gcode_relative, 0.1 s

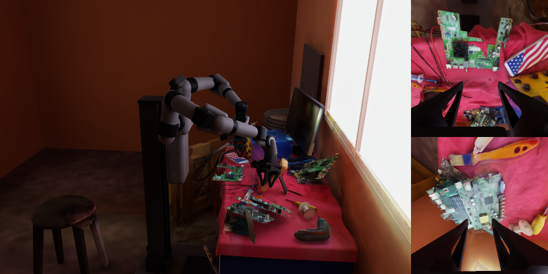R 492 -267 120, -9 -51 -85, 74 54 -40, 45. L 356 80 122, 0 4 -100, -4 100 4, 69. Base. Camera 419 -1749 876, -13 93 -34, 99 14 0

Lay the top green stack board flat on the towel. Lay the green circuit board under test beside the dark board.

T1 G91 G1 X6.9 Y-9.7 Z-6.1 A-2.3 B2.7 C2.2 S44.9
T2 G91 G1 X-9.1 Y-11.6 Z-8.8 A-0.3 B0.0 C-1.1 S70.5
